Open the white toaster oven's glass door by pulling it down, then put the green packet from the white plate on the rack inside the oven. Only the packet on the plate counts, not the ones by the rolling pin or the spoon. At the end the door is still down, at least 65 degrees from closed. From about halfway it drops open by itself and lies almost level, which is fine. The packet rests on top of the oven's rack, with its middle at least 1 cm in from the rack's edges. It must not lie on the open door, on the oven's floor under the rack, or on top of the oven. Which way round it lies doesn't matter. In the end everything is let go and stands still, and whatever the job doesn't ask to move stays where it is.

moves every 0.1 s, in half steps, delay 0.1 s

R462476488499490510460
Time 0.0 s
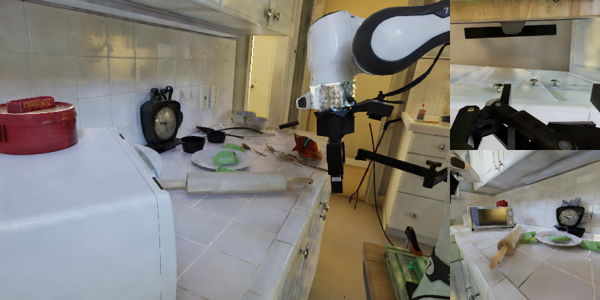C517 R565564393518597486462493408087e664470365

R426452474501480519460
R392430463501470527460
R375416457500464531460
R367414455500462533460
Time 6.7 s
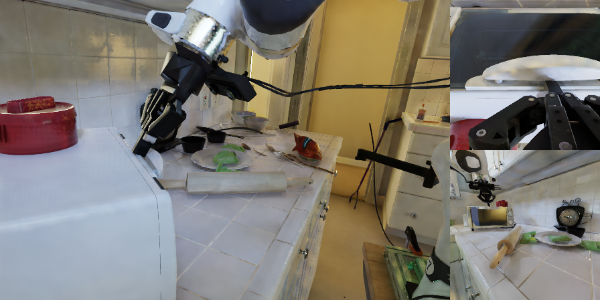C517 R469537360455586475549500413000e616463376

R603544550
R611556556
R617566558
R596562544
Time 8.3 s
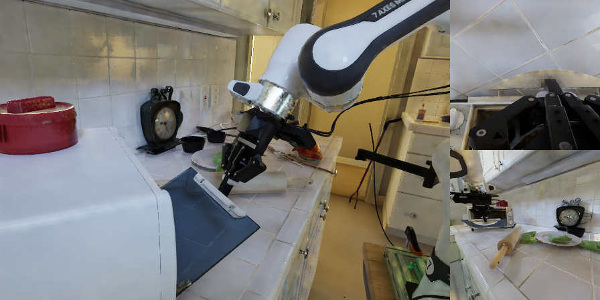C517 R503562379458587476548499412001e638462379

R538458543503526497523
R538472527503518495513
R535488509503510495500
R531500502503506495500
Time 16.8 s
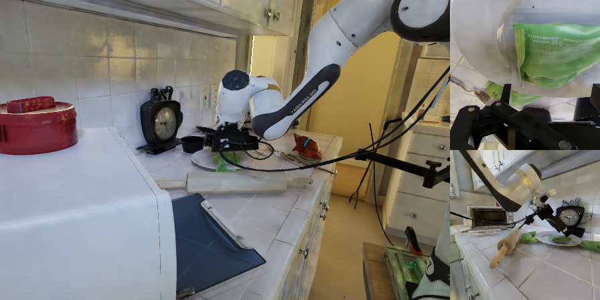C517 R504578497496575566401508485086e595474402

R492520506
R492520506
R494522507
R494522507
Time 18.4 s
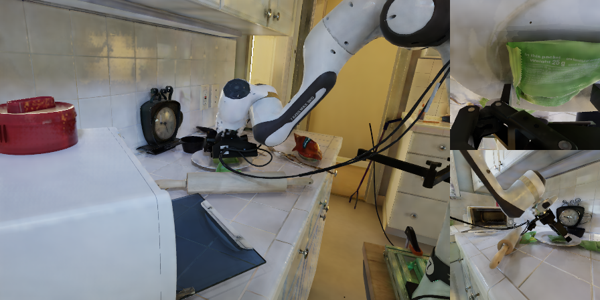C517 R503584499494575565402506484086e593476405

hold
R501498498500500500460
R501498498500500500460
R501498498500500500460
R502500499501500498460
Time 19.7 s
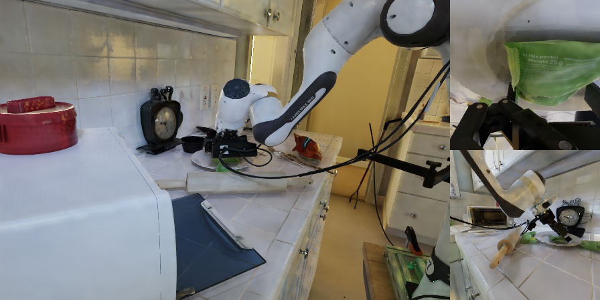C517 R503584499493575566402506483077e593476404

R502418484
R500378469
R504394468
R507424473
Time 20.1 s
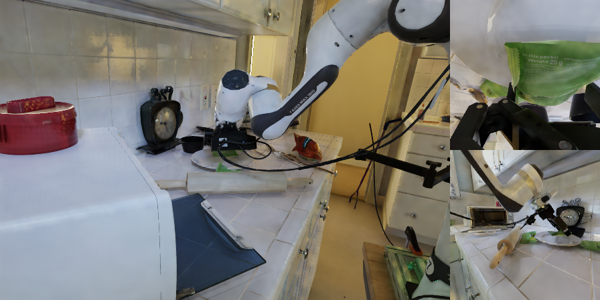C517 R502575498494574567401506484077e595474402

R513466481
R516496486494500498490
R514506487494500498490
R511502488494500498490
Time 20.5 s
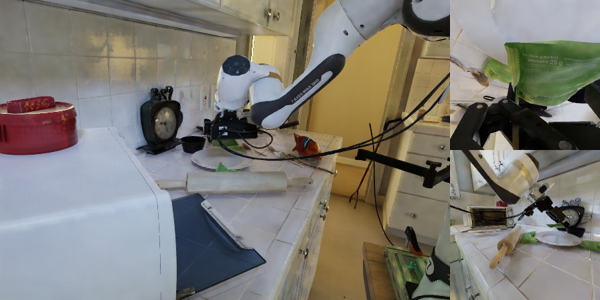C517 R502568496494574567401506484077e599471399

R508496492
R507492496
R505492497
R504496499
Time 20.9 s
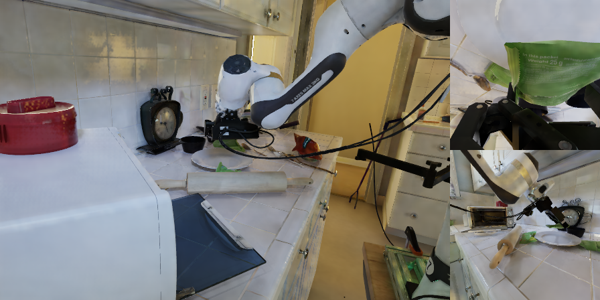C517 R503568495494575565402506484077e599471399

hold
hold
hold
R496500499
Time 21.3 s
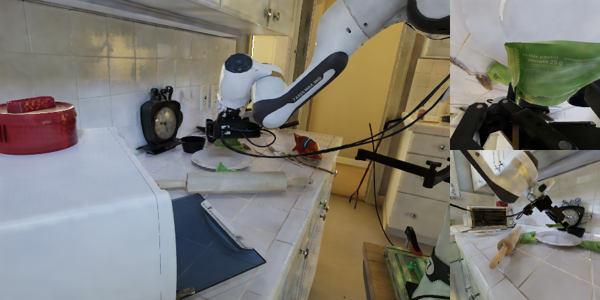C517 R504568495494575565402506484077e600471398

R496500501
R496500501
hold
hold
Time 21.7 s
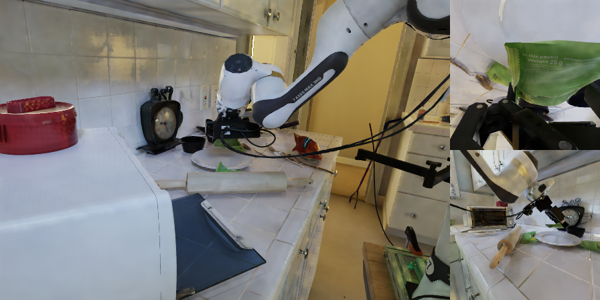C517 R504568495494575565402506484077e600470398

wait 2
R492490475499482502490
R487478447499466504490
R489468423499454504490
R499460411499448504490
R505456402499446504490
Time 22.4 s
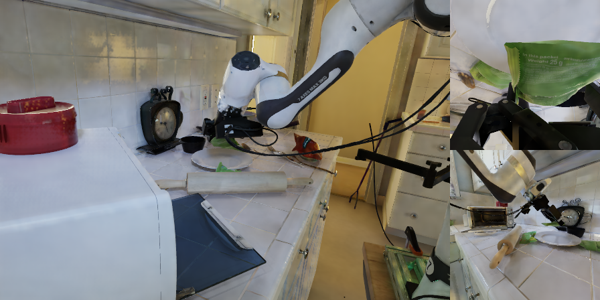C517 R499566488482576563405504469077e603469396

R507458401499446504490
R513470427499462502490
R512476424499466502490
R505480419499464502490
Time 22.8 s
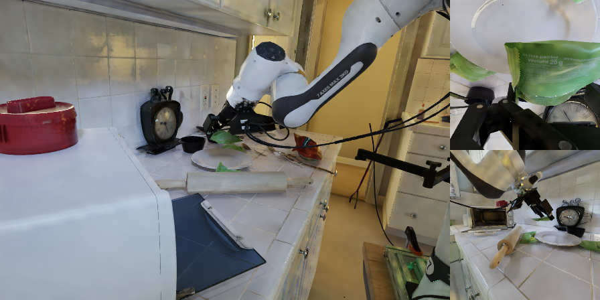C517 R498560477467575557414502448077e610465391

R501484418499464502490
R497484408499464504490
R495484401501462504490
R495484408501466504490
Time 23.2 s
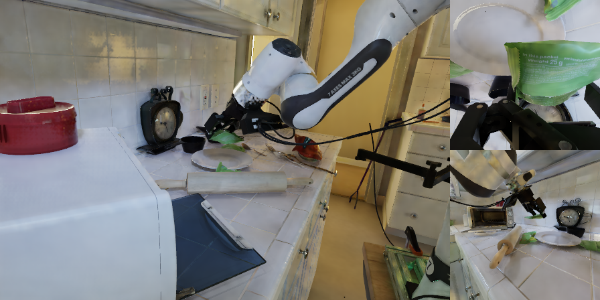C517 R496557465455575549426500433077e616463386

R496486406503466505490
R496486404504466507490
R494488405504466507490
R494490403504466509490
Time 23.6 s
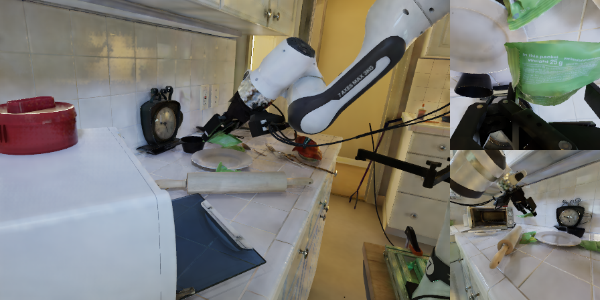C517 R493555451445573541439498421077e620462383

R493490401504468509490
R491490399504468509490
R498492423502476507490
R496494422502476507490
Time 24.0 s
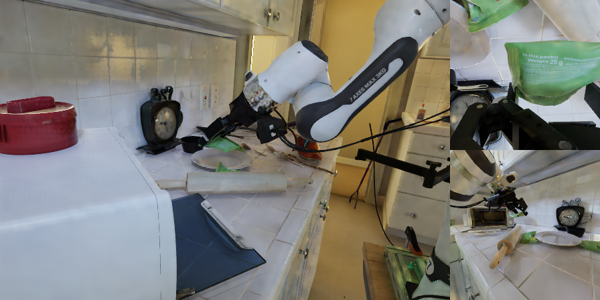C517 R491554439436570533452497413077e622462381

R494492420504476507490
R491494409504472507490
R494496428503478505490
R493494424503478505490
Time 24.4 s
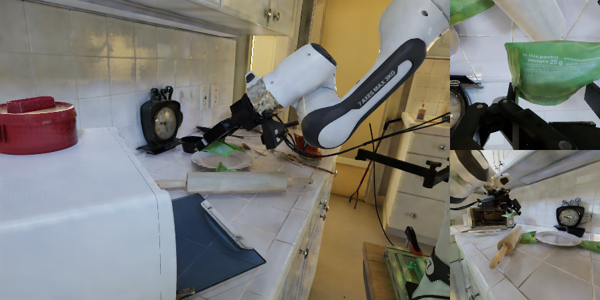C517 R489553427430567525463496407077e624462381

R490492419504476507460
R489492408504472507460
R493496426505478505460
R491498423505476505460
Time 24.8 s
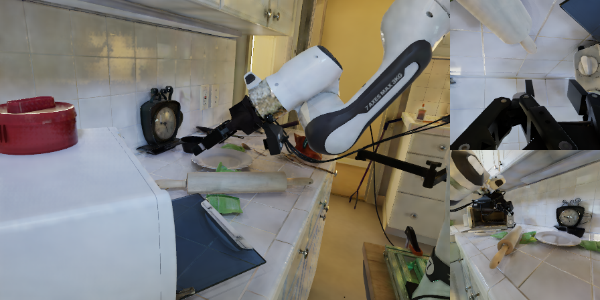C517 R486552414425564516475496403038e624462381

R490496419504476507467
R488496406504472507477
R491500423505476505487
R488502420505474505500
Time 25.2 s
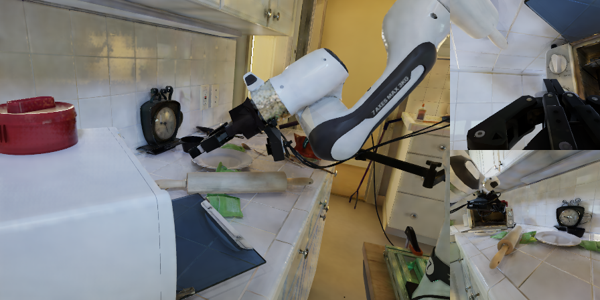C517 R484551403421561509486496401002e624462380

R484504417504472507500
R480506404504470507500
R483510423505474505500
R482512419505472505500
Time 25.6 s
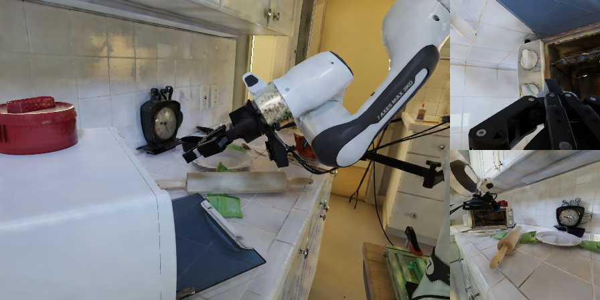C517 R482550391418557500498497400000e623462380

R479510416504470507500
R476508411504468509500
R469512405504468509500
R462516401502468509500
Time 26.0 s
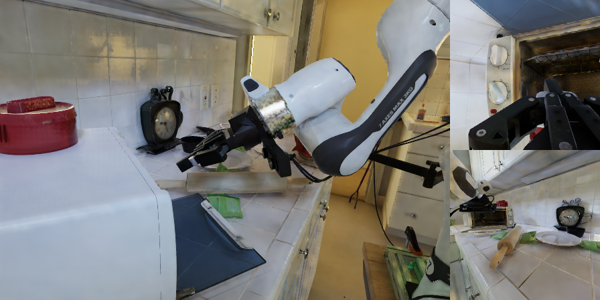C517 R481550381417555491509499400000e620462380

R459520398502468509500
R463518422500476506500
R450522431502474509500
R437522434501472511500
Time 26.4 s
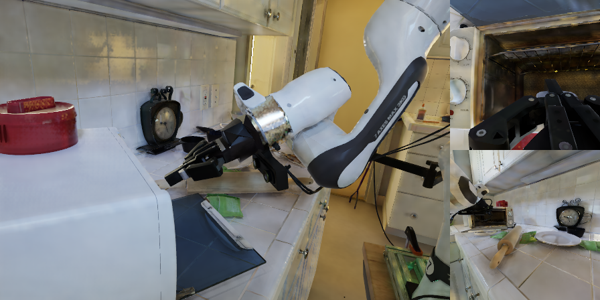C517 R478552367416551480524500403000e611464380

R430524436499470512500
R417530437499470510500
R408532441500472508500
R412528450498476508500
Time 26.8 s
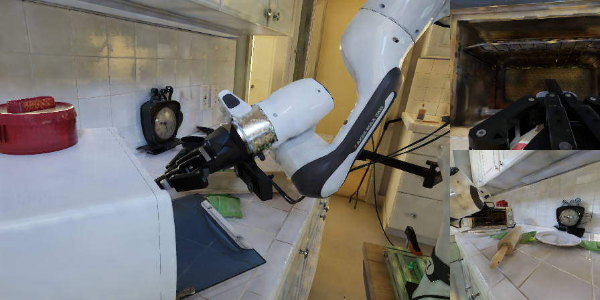C517 R470554359417547470535503406000e601467381

R417526453498482506500
R428524458497486503500
R437520463497488503500
R451516466496490501500
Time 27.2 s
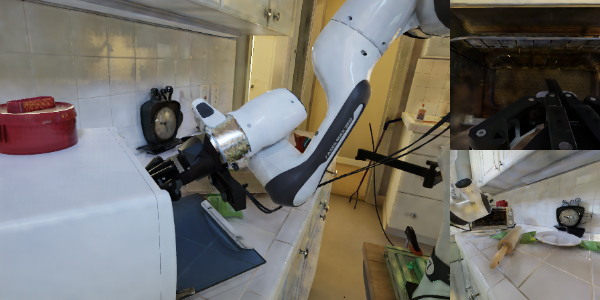C517 R460557355418545465541504409000e590472382

R460514473496492501500
R465514474496494499500
R471514476496496499500
R473514476
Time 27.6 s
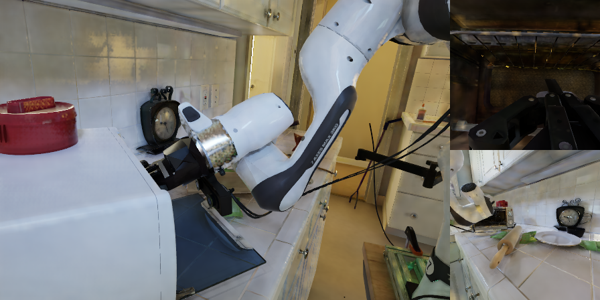C517 R455558352418544464543505410000e585475382

R473514476
R473514478
R474514481
R477514484
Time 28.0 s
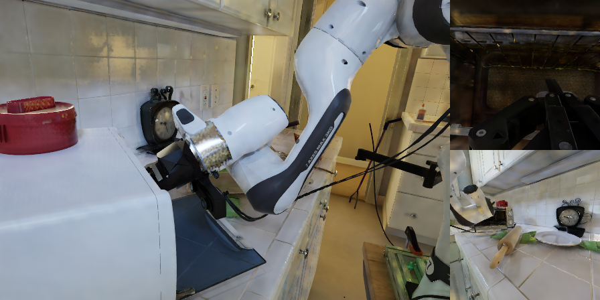C517 R453559350418543463544505410000e583477382

R483512487
R486510490
R488510491
R488510491
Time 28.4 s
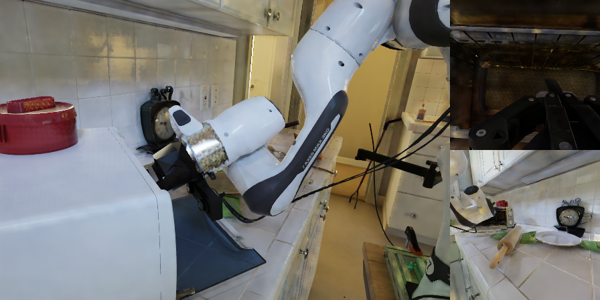C517 R451559350418543462544505410000e582477382

R490510491
R490510491
R493506494
R496504499
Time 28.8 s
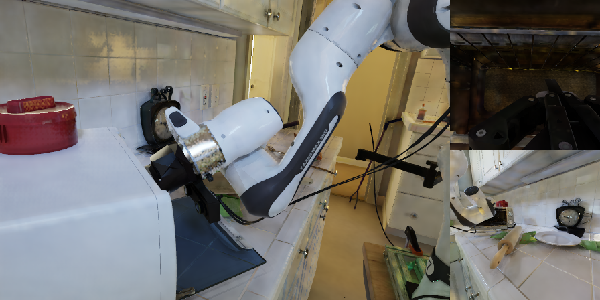C517 R450560349418544462544504410000e581478382

hold
R503500503
R503500503
R504500499
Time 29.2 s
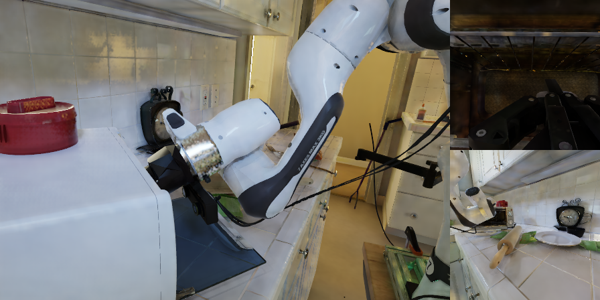C517 R449560349418544462543503410000e580479382

R504498499
R504498499
hold
hold
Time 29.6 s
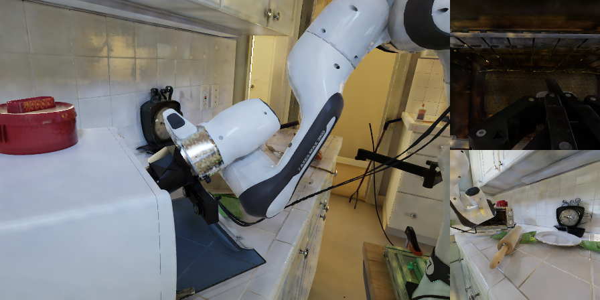C517 R450560349419544462544503410000e580478382

hold
R526484513501504498500
R550470523501508498500
R574460534499512496500
R594454545501528490500
R604454552500540485500
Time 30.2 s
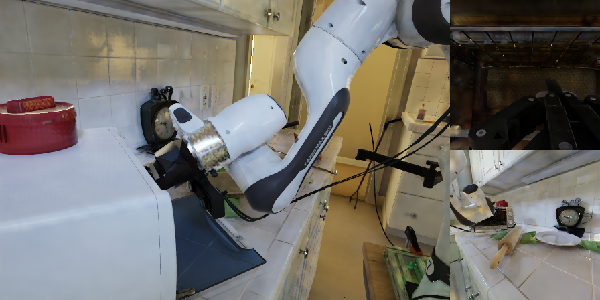C517 R453557351418544463542502409000e585475382

R589466540502536486500
R594482543505536483500
R596496558506540477500
R576506555505532481500
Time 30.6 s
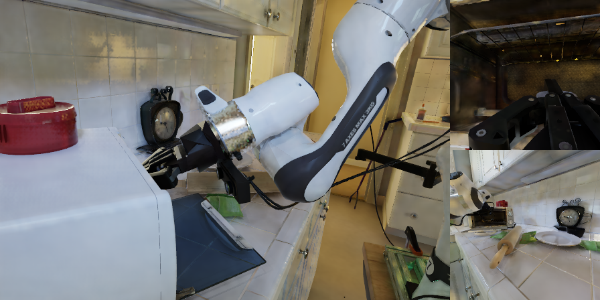C517 R462552356416549478524499403000e599467379

R579514560506526477500
R577524568505524472500
R568526572505522472500
R569526576505520472500
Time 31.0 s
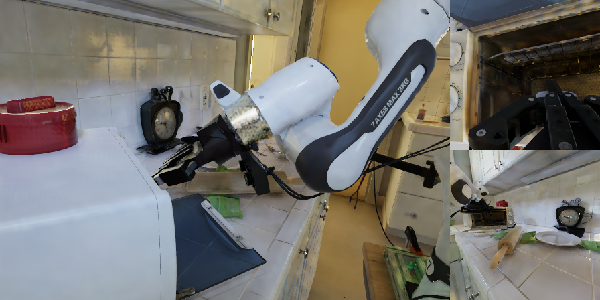C517 R470553365420559491509498400000e611464377

R568528578506520470500
R571532585504520470500
R572532589503516472500
R571534585502510476500
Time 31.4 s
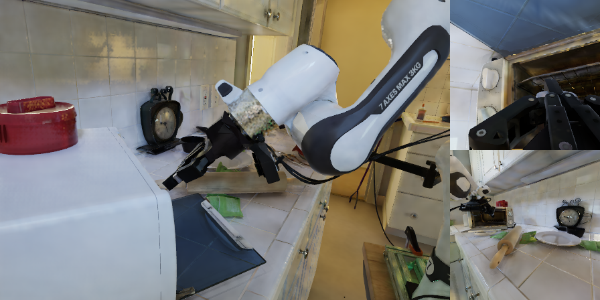C517 R477558376429570500498499400000e619462377

R571534583502506478500
R559528559501502482500
R558528555498496485500
R560530555498492485500
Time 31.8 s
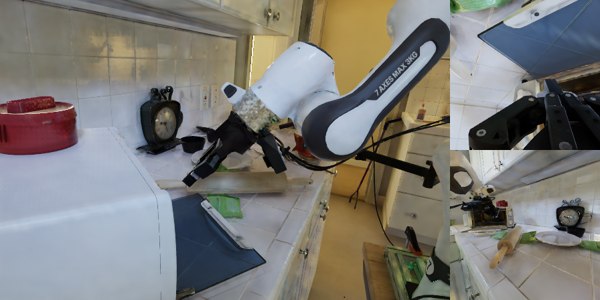C517 R485562389437577505493501400000e624462380

R563532560497490487500
R556528548497492489500
R551524540496492491500
R546522531496492491500
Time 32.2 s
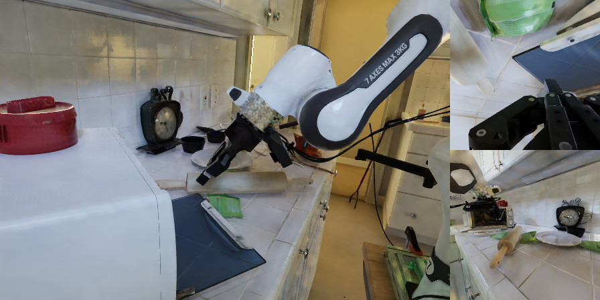C517 R491566399441581504494501400000e627462384

R541520525498490493500
R536518522498492493500
R533516515497492495500
R529514510495492495500
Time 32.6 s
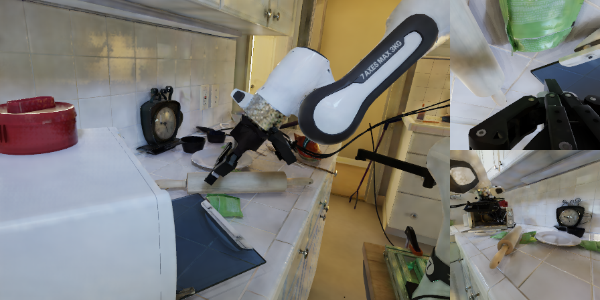C517 R495568405444583504496502400000e629462386

R527512507495492497500
R525510507495494497500
R523510506497494497500
R524510504497494497500
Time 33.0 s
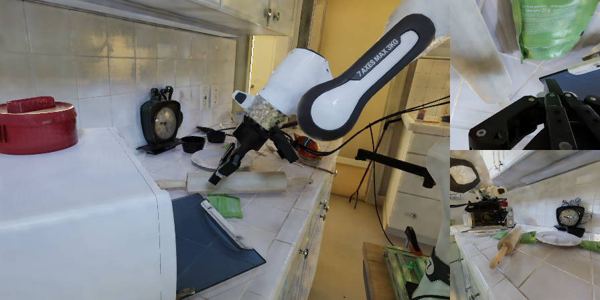C517 R497569408446584503497502400000e629462387

R520508501496494499500
R518508496496494499500
R516506494496494499500
R513504489496494501500
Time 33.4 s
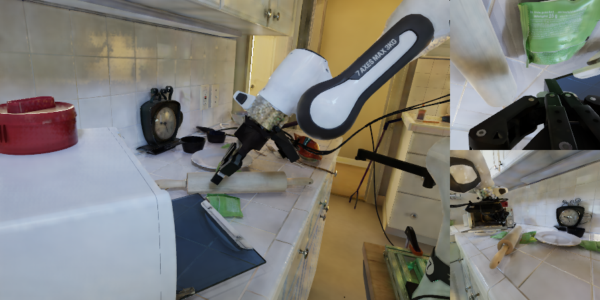C517 R498570410447585503498502400000e630462388

R513504489496494501500
R513504491496496501500
R512504493
R508502494
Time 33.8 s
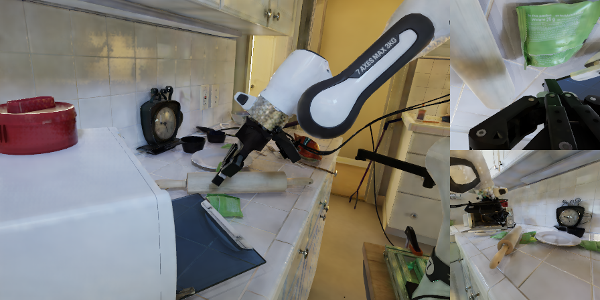C517 R499570409447585501499501400000e631462388

R505500497
hold
hold
hold
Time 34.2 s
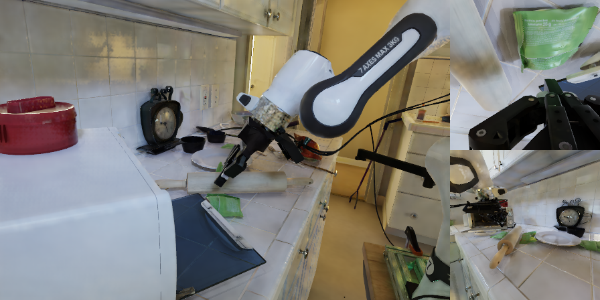C517 R500570408447585500500500400000e632463389

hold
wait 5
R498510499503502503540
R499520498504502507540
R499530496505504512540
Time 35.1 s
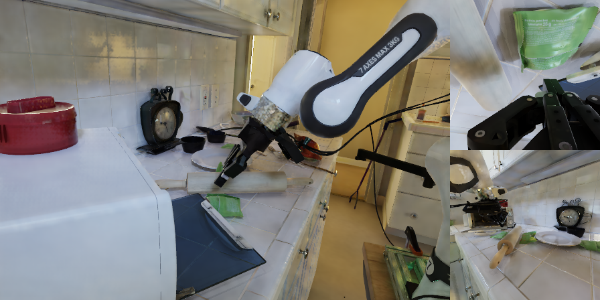C517 R500570408446584500500500400008e632463389

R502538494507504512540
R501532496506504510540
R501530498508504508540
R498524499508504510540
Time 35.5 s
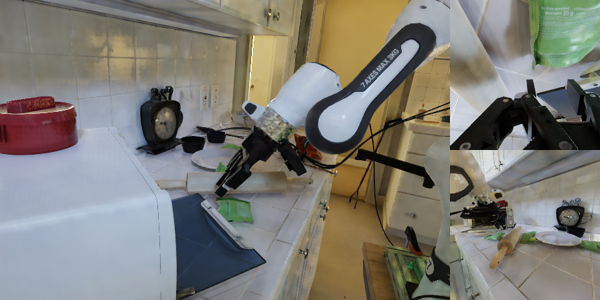C517 R501574407442582502498502400045e629463389

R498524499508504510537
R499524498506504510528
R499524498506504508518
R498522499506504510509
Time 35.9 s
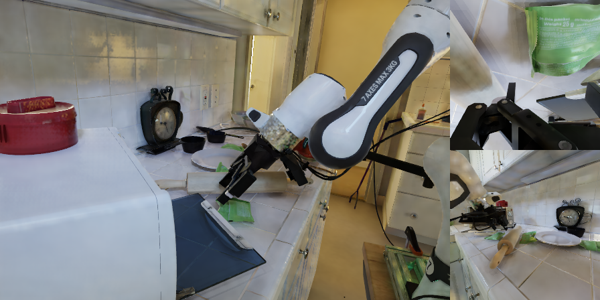C517 R501577406439579505497504400078e626463389

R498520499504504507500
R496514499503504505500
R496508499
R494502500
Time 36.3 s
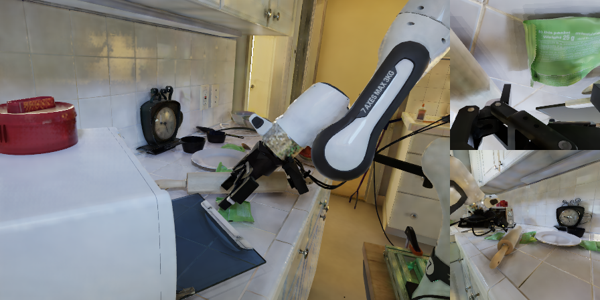C517 R501580406437578507496506400087e623463389

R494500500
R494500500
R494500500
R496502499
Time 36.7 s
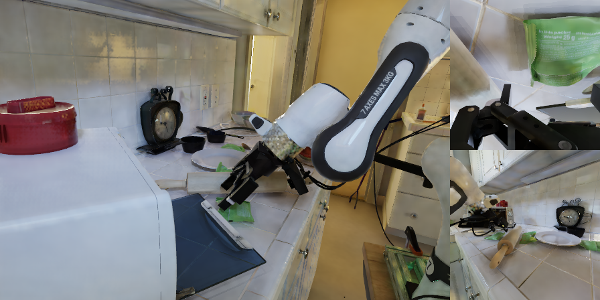C517 R501580406437577508495506400087e622463388

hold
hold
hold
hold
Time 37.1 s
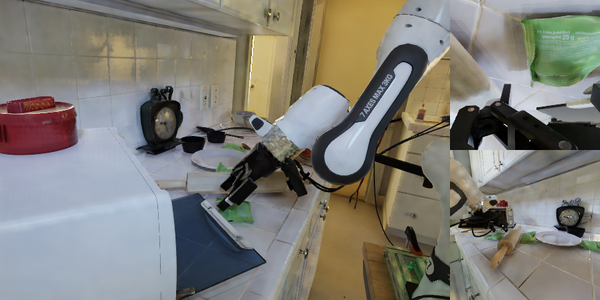C517 R501580406436577508494506400087e621463388

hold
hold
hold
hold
